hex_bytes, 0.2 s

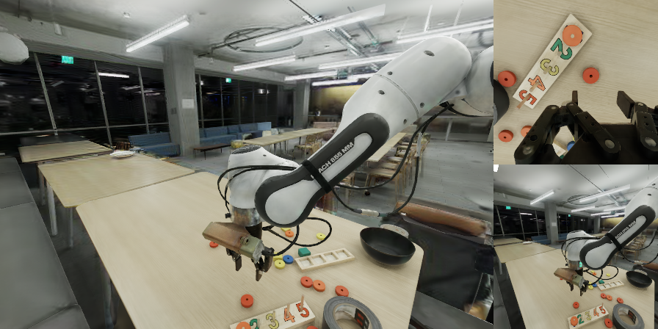R 1 433 466, 1 100 2, -85 0 53, 58. Camera 539, 0 27 96, 100 1 0

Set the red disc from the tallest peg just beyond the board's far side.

80280680380A8017FB4FA
